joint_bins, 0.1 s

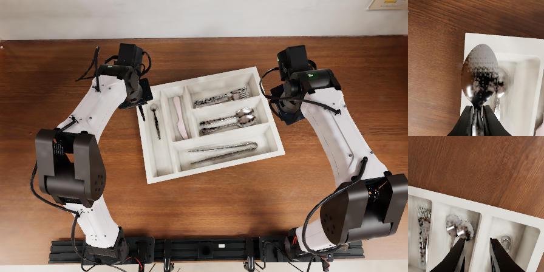R joints 8 96 82 -61 9 75, 366 -223 179, 27 -12 -95, -90 -38 -21, 20. L joints -9 113 88 -48 -8 -24, 441 209 107, 29 8 -95, 29 -96 1, 10. Camera 23 4 882, 35 0 -94, -1 -100 0

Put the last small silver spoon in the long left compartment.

125 123 123 129 127 124 58 125 122 119 131 127 126 0
